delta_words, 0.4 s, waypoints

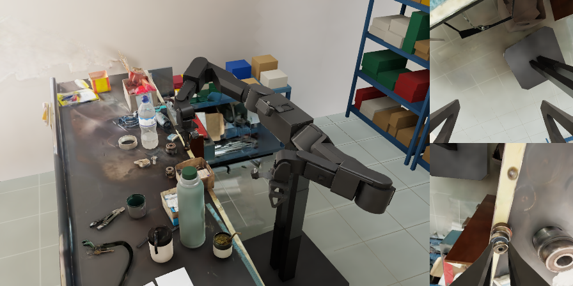R -135 1109 1632, 0 100 0, -86 0 -51, 17. L 223 1030 1152, -13 99 1, 10 0 99, 99. Base. Camera 1156, 0 56 83, 100 0 0

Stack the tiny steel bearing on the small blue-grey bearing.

R right 1 down 2 tipaway 0 close 15 L right 0 B500500500
